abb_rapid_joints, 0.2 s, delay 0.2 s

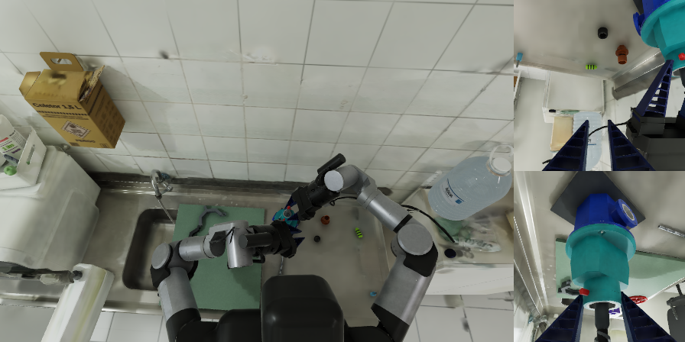R joints -99 -60 83 -76 -135 69 19, 425 -63 159, -9 50 -86, -98 -19 -1, 40. L joints -65 38 -29 -130 70 81 -111, 321 -91 231, 23 -67 -70, 94 34 -2, 23. Camera 58 50 1170, 48 0 -88, -2 -100 -1
T_ROB_R: MoveAbsJ [-99.1,-59.7,83.3,-75.7,-135.2,68.8,18.9], vmax, fine, tool0;
T_ROB_R: g_MoveTo 40.3;
T_ROB_L: MoveAbsJ [-65.4,38.4,-29.3,-129.7,70.1,81.2,-110.8], vmax, fine, tool0;
T_ROB_L: g_MoveTo 22.6;

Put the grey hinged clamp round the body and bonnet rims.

T_ROB_R: MoveAbsJ [-99.0,-59.6,83.4,-75.6,-135.2,68.7,18.8], vmax, fine, tool0;
T_ROB_R: g_MoveTo 51.3;
T_ROB_L: g_MoveTo 23.1;
